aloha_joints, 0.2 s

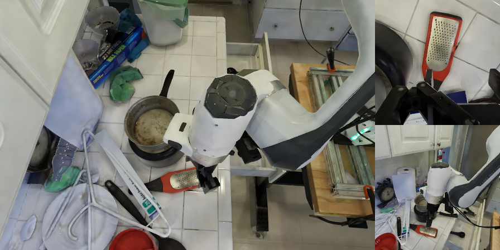R joints 3 14 23 -127 -14 148 11, 517 254 144, 11 3 -99, -46 89 -3, 72. Camera 526 433 755, 3 -46 -89, -100 -7 0
[0.053, 0.253, 0.401, -2.224, -0.237, 2.577, 0.200, 0.82]

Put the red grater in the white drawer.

[0.091, 0.473, 0.369, -1.949, -0.318, 2.478, 0.170, 0.82]
